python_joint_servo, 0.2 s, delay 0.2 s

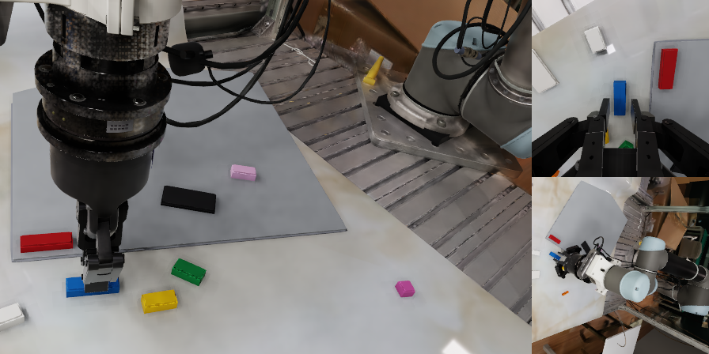R joints -8 -64 84 -109 -90 19, 658 19 33, 0 0 -100, -43 -90 0, 28. Camera 833 290 427, -65 -45 -61, -70 67 25
arm.servo_j([-0.134, -1.109, 1.461, -1.909, -1.574, 0.338])
arm.gripper.move(0.028)

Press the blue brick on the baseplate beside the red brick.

arm.servo_j([-0.134, -1.104, 1.472, -1.926, -1.574, 0.338])
